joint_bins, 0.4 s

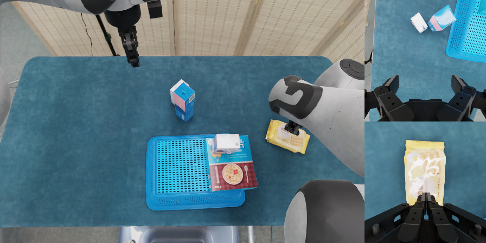R joints 27 19 -44 -133 21 143 38, 486 -414 96, -3 0 -100, -90 44 3, 2. L joints -12 11 -3 -93 1 103 18, 597 94 375, 0 1 -100, -98 -20 0, 85. Camera 209 -27 830, 38 0 -92, -1 -100 0

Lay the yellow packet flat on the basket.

106 151 136 163 135 77 118 210 128 128 128 128 128 128 128 254
